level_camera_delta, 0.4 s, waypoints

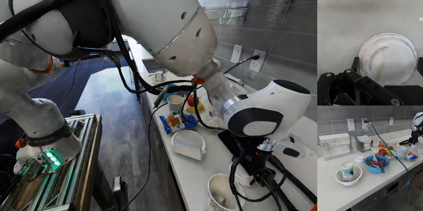R 288 484 277, 0 100 0, -22 0 97, 88. Camera 496, -2 55 83, 100 3 0

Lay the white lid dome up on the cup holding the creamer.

R500500500500500500460
